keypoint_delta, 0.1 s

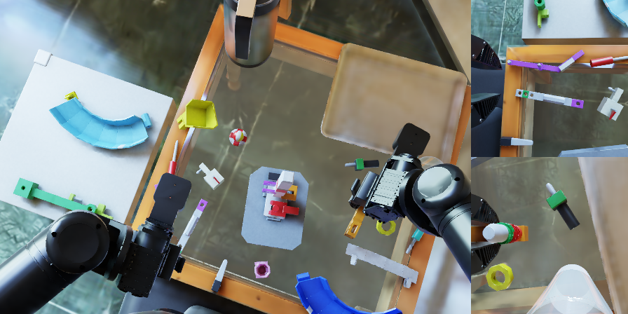R 259 1035 99, 0 100 -5, 88 -2 -48, 18. L -139 942 5, -6 100 2, 94 7 -35, 29. Camera 1086, 0 98 19, 100 0 0

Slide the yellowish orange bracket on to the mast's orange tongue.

R486495499523500489488499501 L500500500504500498496500502
